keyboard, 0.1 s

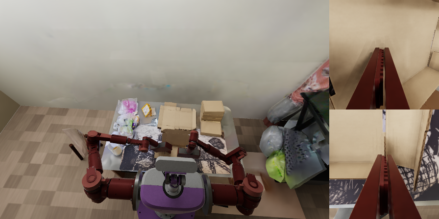R 199 1228 354, 0 100 0, 99 0 -10, 0. L 68 1266 416, 62 78 -6, 78 -62 -9, 0. Camera 1286, 2 83 56, 100 -2 0

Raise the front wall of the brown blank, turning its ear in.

R> w1
